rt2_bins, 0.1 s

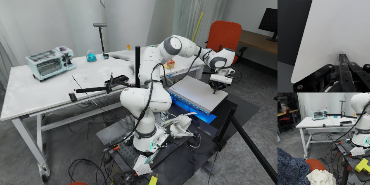R -40 -685 155, 0 2 -100, 93 38 1, 0. Camera -478 425 890, 64 -51 -58, -62 -78 0

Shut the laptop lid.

0 128 128 126 128 128 128 255
